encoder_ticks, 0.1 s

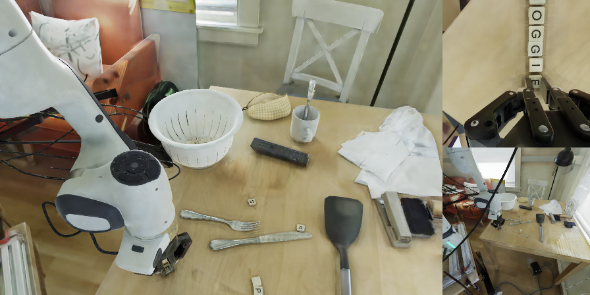R joints 23 16 -20 -158 40 171 55, 359 -34 14, -1 1 -100, 100 0 -1, 17. Camera 318 -369 680, 36 63 -69, 85 -53 -3
2308,2232,1824,252,2503,3988,2676,17

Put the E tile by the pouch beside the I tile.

2312,2231,1837,244,2516,4010,2679,0
